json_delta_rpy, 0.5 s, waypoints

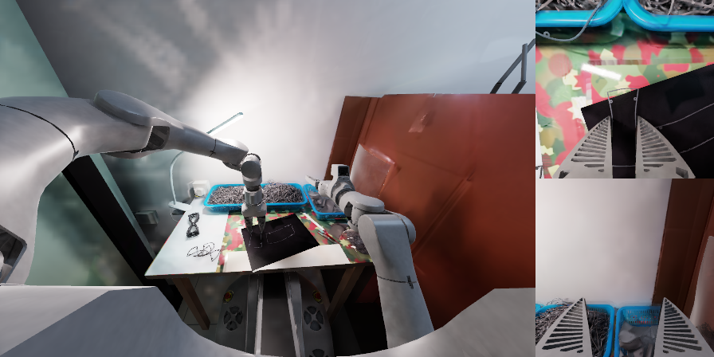R 379 -221 227, 97 1 -23, 1 -100 0, 119. L 249 82 17, 1 -1 -100, 4 -100 1, 40. Base. Camera -234 25 573, 87 0 -50, 0 -100 0

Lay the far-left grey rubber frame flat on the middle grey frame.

{"right": {"position": {"x": 0.2, "y": -0.2, "z": 0.1}}, "left": {"position": {"x": -2.1, "y": -6.4, "z": 12.0}, "rotation": {"roll": 0.3, "pitch": 0.7, "yaw": -3.6}, "grip": 0.31}, "base": {"forward": -0.1, "left": 0.0, "turn_left": 0.0}}
